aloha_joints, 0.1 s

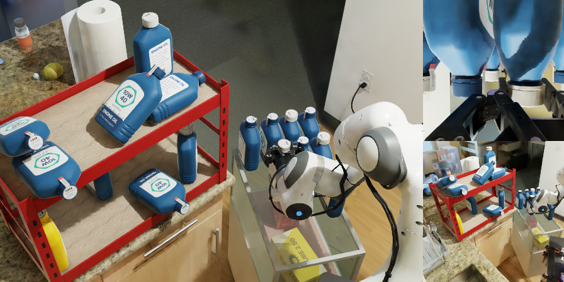R joints -79 30 28 -127 -158 126 156, 393 -575 74, 34 -90 -26, 94 35 0, 42. Camera 198 617 1315, 24 -65 -72, -94 -35 0
[-1.383, 0.524, 0.491, -2.224, -2.754, 2.191, 2.729, 0.48]

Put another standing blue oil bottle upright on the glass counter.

[-1.399, 0.552, 0.507, -2.200, -2.757, 2.189, 2.706, 0.02]
